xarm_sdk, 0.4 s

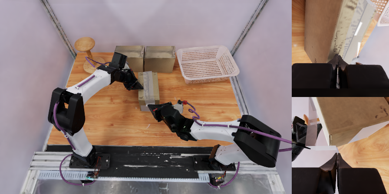R 256 4 134, 82 41 -40, -35 -19 -92, 2. L 367 60 150, 32 -57 -75, 30 -70 65, 0. Camera -117 14 859, 51 2 -86, 2 -100 -2
right.set_servo_cartesian([256.4, 4.5, 133.7, -113.4, -1.0, -63.4])
right.set_gripper_position(22)
left.set_servo_cartesian([366.6, 59.7, 150.0, 139.1, -3.1, 26.0])
left.set_gripper_position(0)

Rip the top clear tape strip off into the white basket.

right.set_servo_cartesian([273.4, 7.4, 184.6, -112.1, -0.8, -61.9])
right.set_gripper_position(0)
left.set_servo_cartesian([355.4, 70.1, 124.3, 144.0, -1.8, 26.2])
